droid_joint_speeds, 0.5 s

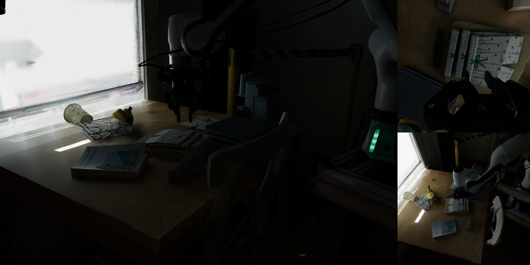R joints 59 35 -19 -100 14 132 84, 486 444 109, -2 -1 -100, 76 65 -2, 38. Camera -438 1104 449, 75 -58 -33, -62 -79 0

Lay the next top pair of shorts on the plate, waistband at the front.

[0.03, 0.04, 0.01, 0.02, 0.02, 0.01, 0.12, 0.57]
